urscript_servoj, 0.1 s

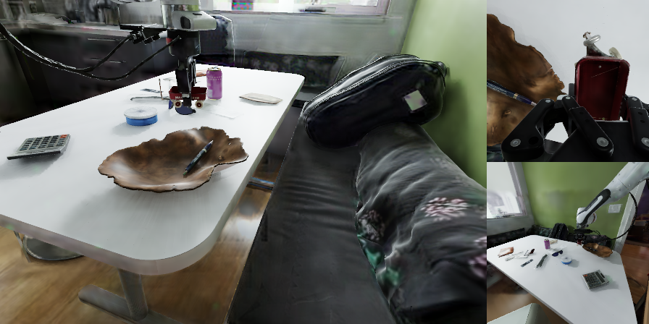R joints 10 39 -8 -95 8 136 47, 692 37 112, 3 1 -100, 76 65 2, 49. Camera 263 -506 317, 67 54 -50, 64 -76 4
servoj([0.1771, 0.6723, -0.1421, -1.6497, 0.1359, 2.3652, 0.8279])
rq_move(112)

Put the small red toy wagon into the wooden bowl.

servoj([0.2007, 0.5120, -0.1939, -1.8863, 0.1467, 2.4093, 0.9432])
rq_move(230)
